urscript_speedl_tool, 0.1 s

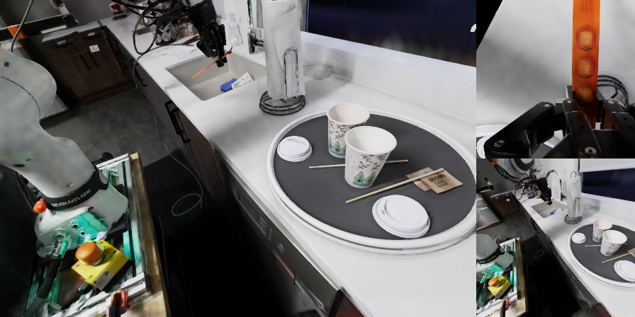R -92 255 745, 19 98 1, 41 -9 91, 21. Camera 447, -10 67 74, 99 15 0

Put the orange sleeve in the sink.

speedl(in_tool([0.188, 0.125, 0.110, 0.09, 0.27, 0.30]), a=5)
rq_move(255)
